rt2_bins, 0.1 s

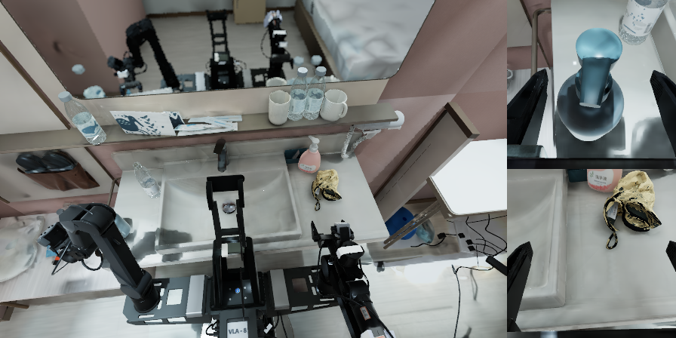R 137 -337 199, 95 1 -30, -1 -100 -5, 105. L 242 497 174, 90 -10 -43, -10 -99 2, 81. Camera -195 -47 1055, 57 -4 -82, -7 -100 0

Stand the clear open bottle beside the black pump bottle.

0 128 128 128 128 128 128 1 127 128 138 128 128 128 50
